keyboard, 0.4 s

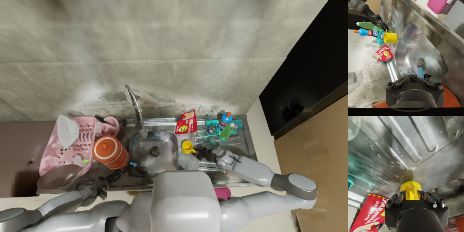R 151 1202 356, -47 79 39, -63 1 -78, 34. L -282 1132 229, 56 57 60, -39 82 -42, 0. Camera 1378, 1 88 47, 100 -1 0

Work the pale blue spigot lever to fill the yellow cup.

R> d20 r32 s16
